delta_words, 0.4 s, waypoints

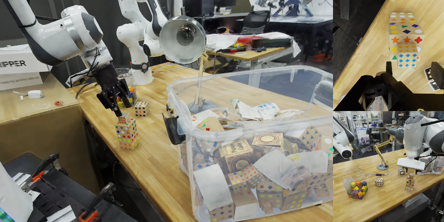R -178 330 635, 31 95 -11, 34 0 94, 60. Camera 490, -3 48 88, 100 7 0

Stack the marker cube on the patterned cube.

R right 37 up 22 away 26 tipnear 4 cw 12 tipright 3 open 17
